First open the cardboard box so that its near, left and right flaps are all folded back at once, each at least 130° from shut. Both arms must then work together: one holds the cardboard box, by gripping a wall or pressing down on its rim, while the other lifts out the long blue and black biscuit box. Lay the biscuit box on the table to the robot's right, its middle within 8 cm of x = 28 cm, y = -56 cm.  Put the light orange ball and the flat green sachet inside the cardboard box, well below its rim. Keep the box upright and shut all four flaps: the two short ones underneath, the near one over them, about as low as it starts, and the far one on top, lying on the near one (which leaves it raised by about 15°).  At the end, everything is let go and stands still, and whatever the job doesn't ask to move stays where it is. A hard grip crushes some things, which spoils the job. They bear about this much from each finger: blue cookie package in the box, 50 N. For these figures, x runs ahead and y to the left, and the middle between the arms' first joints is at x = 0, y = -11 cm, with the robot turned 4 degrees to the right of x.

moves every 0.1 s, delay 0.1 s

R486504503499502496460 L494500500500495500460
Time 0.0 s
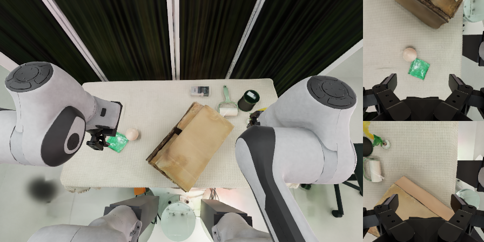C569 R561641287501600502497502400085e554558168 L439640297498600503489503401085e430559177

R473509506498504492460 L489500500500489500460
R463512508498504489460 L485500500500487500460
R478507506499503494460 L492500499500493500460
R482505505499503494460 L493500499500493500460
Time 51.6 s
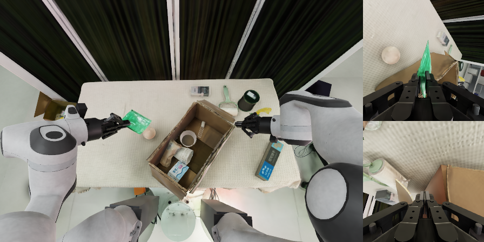C569 R569693321431567529461500408001e571559239 L451654309560570538558429540008e457558188

L527499497499499501493
L537498496498499502493
L525497497499499503493
L522499496
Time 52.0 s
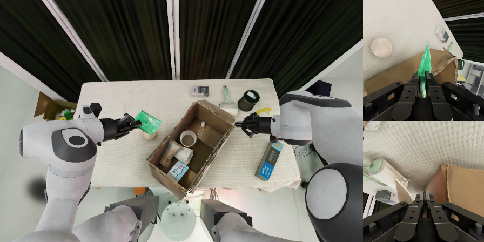C569 R569693321431567529461500408001e571559239 L462653308558573537560431541008e460563180

L526500496499499501493
L537498495499499503493
L526497497500498503493
L523498497
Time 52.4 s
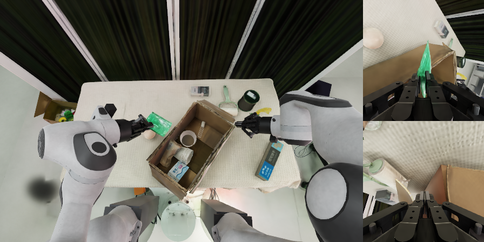C569 R569693321431567529461500408001e571559239 L474652306555574537561433543008e461566174

L526500497499499501493
L537498495499499502493
L525496498
L522498497500499502493
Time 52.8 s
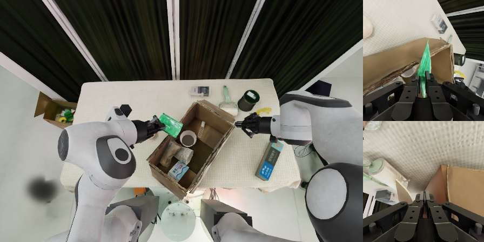C569 R569693321431567529461500408001e571559239 L486652305554576537561435544008e461569169

L526499497499499502493
L538497496499499503493
L525497498
L521499498500499501493
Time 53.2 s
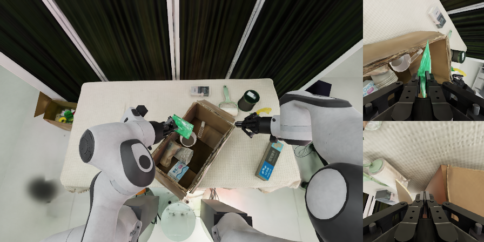C569 R569693321431567529461500408001e571559239 L497651303551578536563438546008e461571167

L526499497499499501493
L539498496499499502493
L525498498
L519508500499499502493
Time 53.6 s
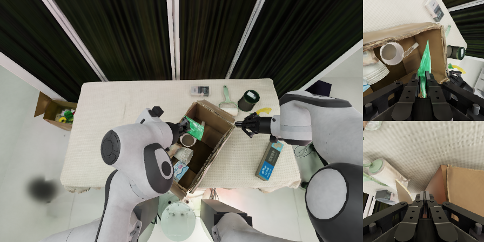C569 R569693321431567529461500408001e571559239 L509651301549579536564439548007e463572167

L521517501
L533520502499499502493
L520510503
L507517504
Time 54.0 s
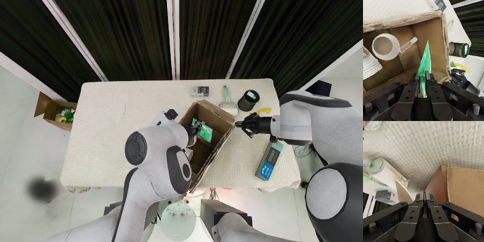C569 R569693321431567529461500408001e571559239 L519657301547581535565442549007e466570173

L503527505
L507538505e511487534
L506522506e508491525
L505520507
